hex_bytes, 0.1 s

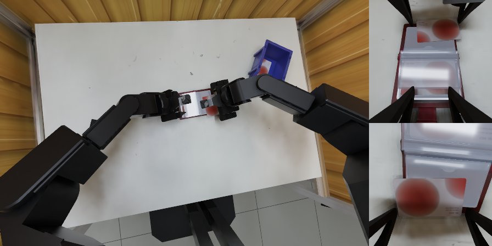R 217 597 119, -9 100 -2, -27 0 96, 97. L 73 592 103, 71 69 13, 18 0 -98, 48. Camera 612, 14 99 6, 99 -14 0

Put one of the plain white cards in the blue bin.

8008008007F67FF80013E80080080080080080086A
